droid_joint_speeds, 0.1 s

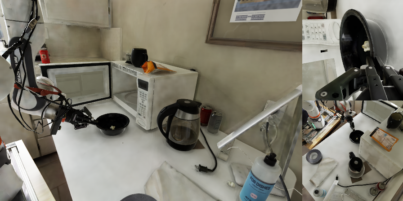R joints 48 30 4 -145 -95 113 85, 391 168 57, 77 -47 -42, -35 23 -91, 9. Camera 69 -478 483, 70 60 -39, 67 -74 7

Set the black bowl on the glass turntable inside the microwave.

[-0.01, -0.41, 0.06, -0.05, 0.16, 0.01, -0.40, 1.00]
